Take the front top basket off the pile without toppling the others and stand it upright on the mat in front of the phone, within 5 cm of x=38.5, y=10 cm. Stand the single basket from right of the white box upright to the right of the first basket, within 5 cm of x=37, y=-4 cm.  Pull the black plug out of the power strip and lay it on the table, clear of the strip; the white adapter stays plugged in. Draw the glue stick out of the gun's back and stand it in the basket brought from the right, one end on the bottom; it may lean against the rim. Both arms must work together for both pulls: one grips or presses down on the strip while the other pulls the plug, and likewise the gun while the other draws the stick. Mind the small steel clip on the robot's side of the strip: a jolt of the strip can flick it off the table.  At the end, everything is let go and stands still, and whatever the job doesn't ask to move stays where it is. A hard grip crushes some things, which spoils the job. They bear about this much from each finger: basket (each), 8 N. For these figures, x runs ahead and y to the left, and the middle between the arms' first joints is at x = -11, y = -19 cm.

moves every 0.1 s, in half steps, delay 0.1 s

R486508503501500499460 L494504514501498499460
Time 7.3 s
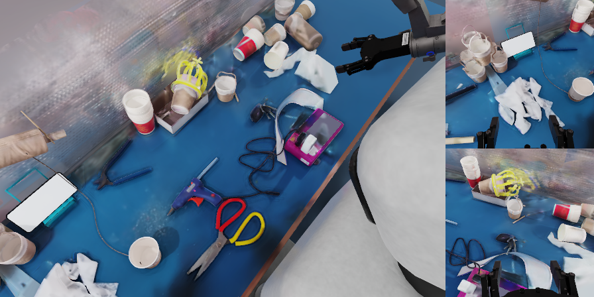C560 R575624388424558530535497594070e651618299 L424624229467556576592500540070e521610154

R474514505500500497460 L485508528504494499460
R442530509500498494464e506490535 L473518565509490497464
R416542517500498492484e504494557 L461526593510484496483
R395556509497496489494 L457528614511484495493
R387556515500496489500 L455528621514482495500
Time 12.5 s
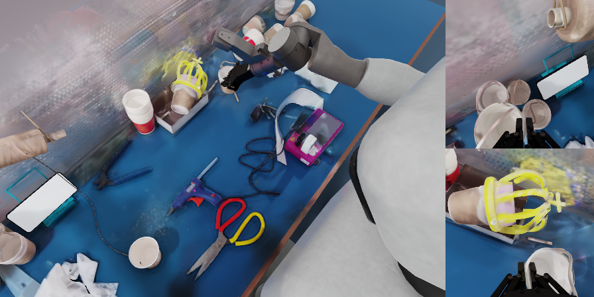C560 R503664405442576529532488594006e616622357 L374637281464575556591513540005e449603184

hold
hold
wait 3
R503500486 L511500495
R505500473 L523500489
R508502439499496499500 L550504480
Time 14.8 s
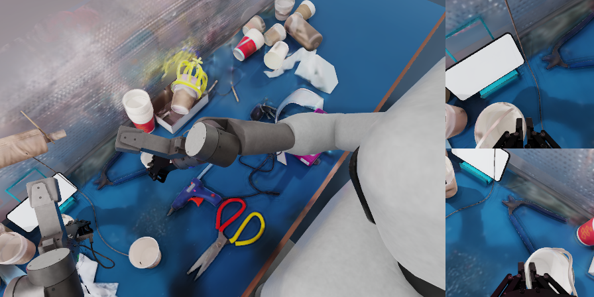C560 R452663329436576516510488599006e567637342 L414670299466575557592514537007e458619185

R417516422501492499500 L501504499501500499512e492486497
R431532436500494500500
R457548461e460472499 L500484494
R474550478e474476508 L503468492
R487542498 L506434480503502500500
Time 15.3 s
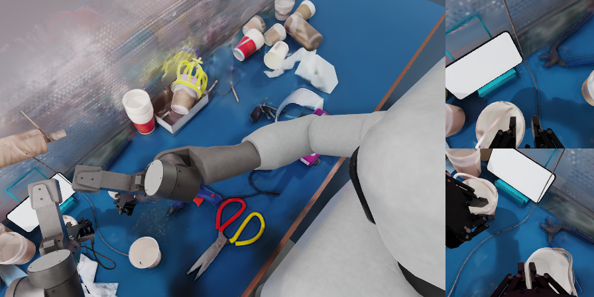C560 R435670313435575512505489599006e550632337 L414669298467575557592513536021e457615183

R493534498 L512410469506506497500
R497518497501498499517 L522404448516522493500e500336411
R499508499501498499517e493484513 L531412428524534491500e507196418
R499502501500500500511e491482517 L517448425513528496500
R500500508 L517472440507522496500e523306503
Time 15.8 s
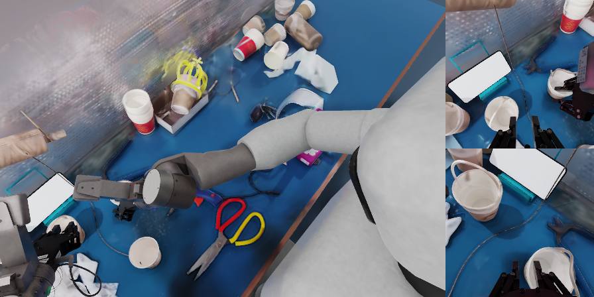C560 R434675311436576511504489599021e548629338 L420647290482567572598502522021e457585169

R501502507 L506496461500510497500
L496504482
R501504499 L494500497
L496498498
hold
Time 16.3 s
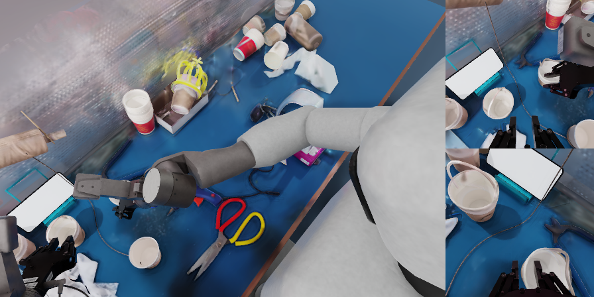C560 R434675312436576512505488599022e548628339 L422646283489566574599500514021e460563170

hold
hold
hold
R504484499
R509466495
R517434486
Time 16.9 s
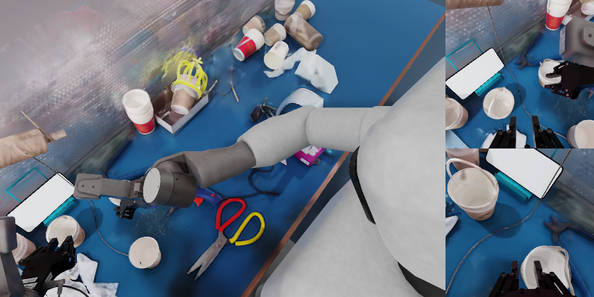C560 R435674312436576513505488599022e548628340 L422645283489566574599500515021e460563170

R524414482
R545422498499486499500e517476547 L513502507500502500484
R563442514499476496500e538458583 L525502515500506500484
R589462558504466493500 L563504534504516499491
R606476564503456489500 L588508548506522497500
